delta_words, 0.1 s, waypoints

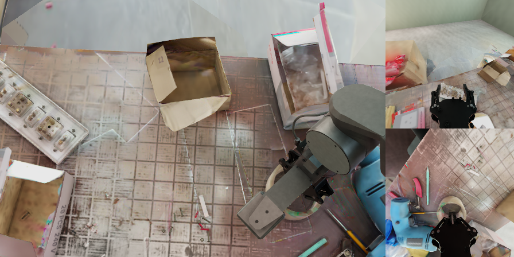R 166 891 194, -6 100 -5, -64 0 77, 4. L -326 736 351, 30 56 77, 94 -2 -35, 70. Camera 949, 0 95 31, 100 0 0

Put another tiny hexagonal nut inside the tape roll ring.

R left 1 down 5 near 1 cw 1 close 4
